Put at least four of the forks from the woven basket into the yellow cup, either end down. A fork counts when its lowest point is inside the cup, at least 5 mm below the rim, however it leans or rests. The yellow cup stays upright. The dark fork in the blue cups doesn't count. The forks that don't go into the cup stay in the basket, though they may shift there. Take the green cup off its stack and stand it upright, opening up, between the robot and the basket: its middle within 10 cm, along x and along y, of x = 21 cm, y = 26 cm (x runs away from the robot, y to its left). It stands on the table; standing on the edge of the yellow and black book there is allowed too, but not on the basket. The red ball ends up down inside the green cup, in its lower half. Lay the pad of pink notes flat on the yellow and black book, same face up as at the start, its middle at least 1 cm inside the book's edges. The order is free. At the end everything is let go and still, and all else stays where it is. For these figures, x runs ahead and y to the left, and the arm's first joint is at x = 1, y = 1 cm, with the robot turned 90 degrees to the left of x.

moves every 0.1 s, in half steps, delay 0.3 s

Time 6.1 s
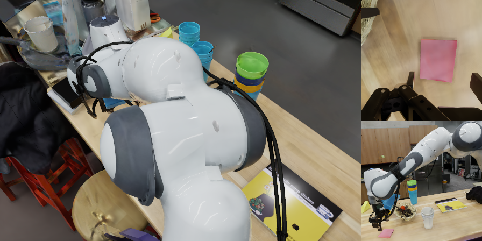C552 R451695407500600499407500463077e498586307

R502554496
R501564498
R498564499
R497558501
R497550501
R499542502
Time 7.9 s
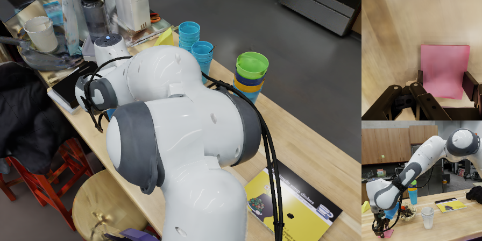C552 R450708408500600501407500463056e498591312

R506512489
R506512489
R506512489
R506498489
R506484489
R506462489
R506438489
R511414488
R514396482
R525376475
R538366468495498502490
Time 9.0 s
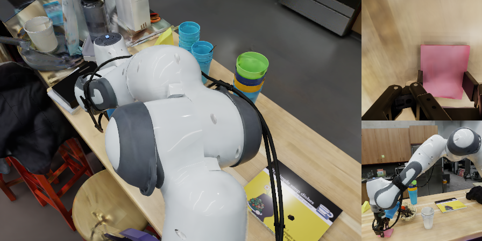C552 R451706408500600502407501463056e498589310

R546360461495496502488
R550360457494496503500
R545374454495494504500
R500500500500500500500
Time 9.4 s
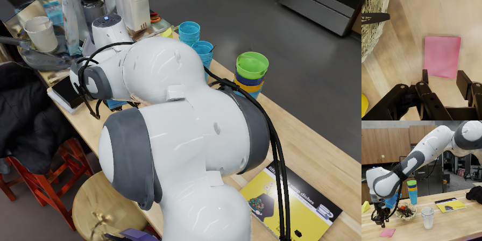C552 R454694408501600502406502465044e498585305

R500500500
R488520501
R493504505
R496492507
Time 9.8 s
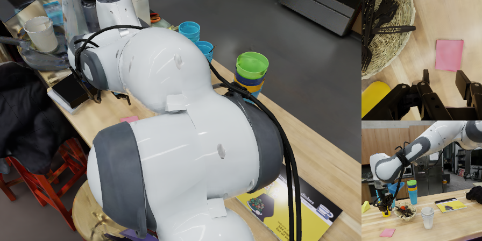C552 R461678405503600503406503466041e498578295

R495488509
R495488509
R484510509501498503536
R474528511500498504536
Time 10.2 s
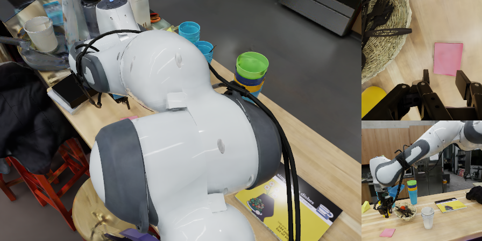C552 R460681405502600501406503466041e498579296

R467544512498498504533
R472542510498498504524
R472540510498498504515
R475532509498498504506
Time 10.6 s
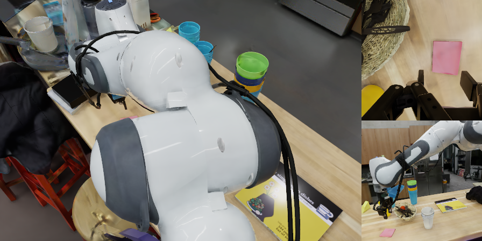C552 R459681405502600502406503465053e498579297

R477526508
R477522508
R479518509
R481516510499498502500
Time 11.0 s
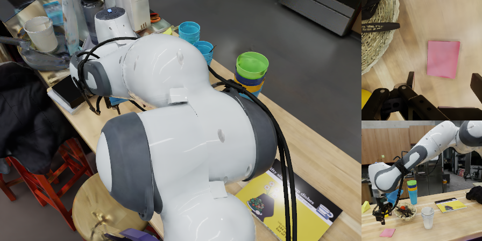C552 R456688406501600501406501465077e499582301

R481516510
R483516511
R485512510
R488508510
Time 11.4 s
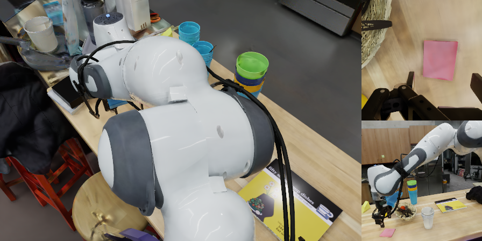C552 R454691406500600501407501464077e499583302

R491504509
R493500510
R494500508
R495500504
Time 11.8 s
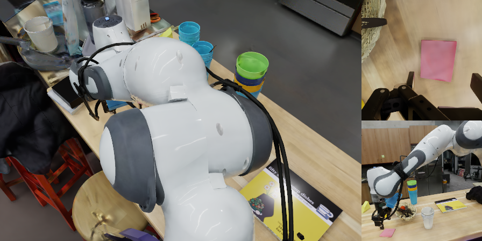C552 R453693406500600501407500464077e499584304

hold
hold
hold
R504498497
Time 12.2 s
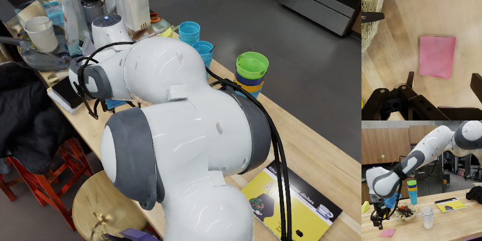C552 R452693407499600501407500464077e499585305

R504498497
R504498497
R504498497
hold
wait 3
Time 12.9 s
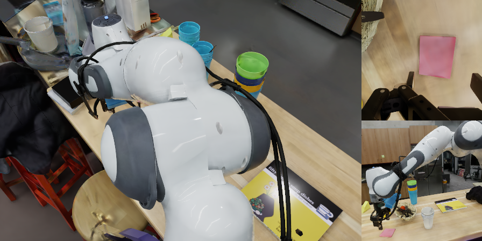C552 R452693407499600501407500464077e499585305

R502516496
R503532495
R504548493497500501500
R504560493
R502562496
R498560499
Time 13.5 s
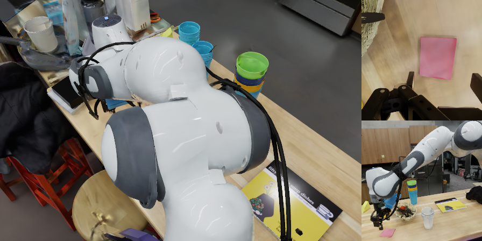C552 R452695407500600500407500463077e499585306

R496554500
R496548500
R496542500
R496538500
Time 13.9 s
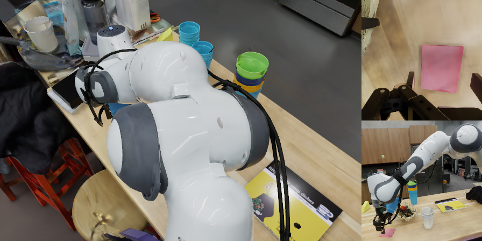C552 R453703406500600498407499463077e499588309

R497526501
R497516501
R497510501
R497506501
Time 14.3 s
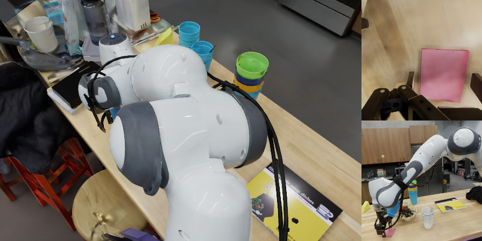C552 R453708406500600497407499463077e500590311

R497506501506502501463
R498506499504502500463
R499504497503502499467
R498508492500500500476
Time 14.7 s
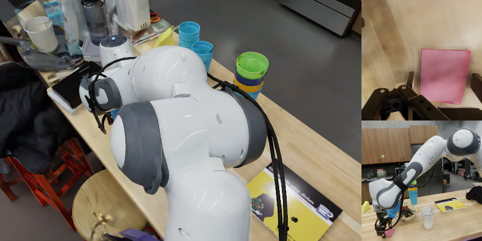C552 R453709406500600498407499464076e500590311

R497512489499500502485
R497512489497500501485
R497512489497500501485
R497512489
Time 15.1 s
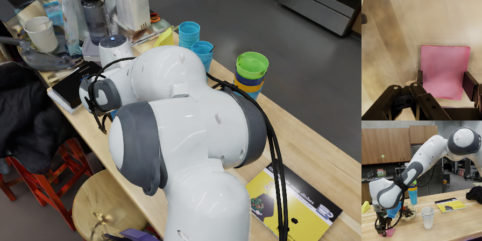C552 R453708407500600501407500464056e499590311

R497512489
R497512489
R497512489
R497498489
R497484489
R497462489
R497438489
R505412487
R509394482
R525374475
R539364469495498502490
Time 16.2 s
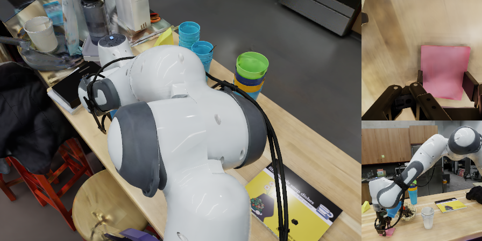C552 R453706407500600502407501464056e499588309

R549360463494496503490
R555358457495496504490
R549372456495494504490
R540386455496494503490
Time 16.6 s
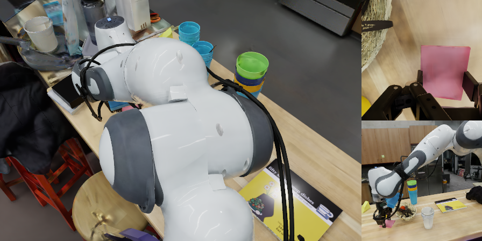C552 R456691406501600502406502466056e499583302

R523424462495494502490
R508456468494494503490
R497478476494494506490
R494488481494494506490
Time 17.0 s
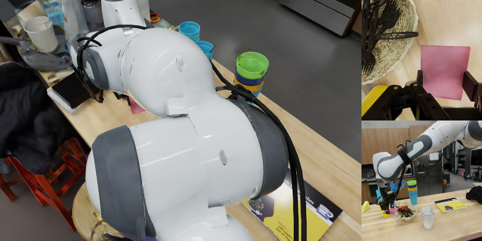C552 R464674403501600502406502467056e499577292

R495488484494494506490
R495486488494494506490
R497484489495494504490
R497486494
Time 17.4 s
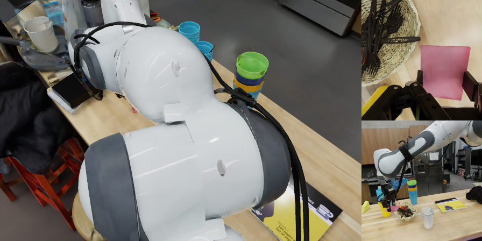C552 R465672401502600502406502467056e498575289

R497490496
R497494501
R498498504
R500500504
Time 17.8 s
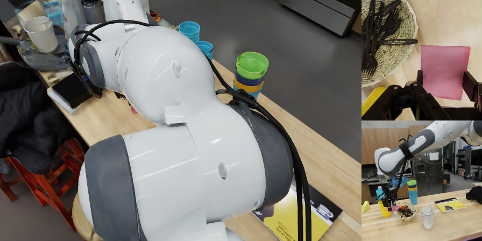C552 R465671400500600500407500464056e498575288

R500500504
R500502504
R498502504
R498502504
R498504504
R498504504
R498504504
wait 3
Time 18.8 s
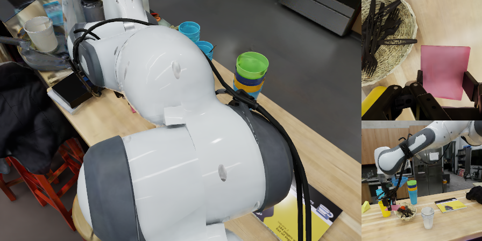C552 R465670399500600499407499464056e498575288

hold
hold
R518504496501506498490e501496494
R567516488500526500490e506492480
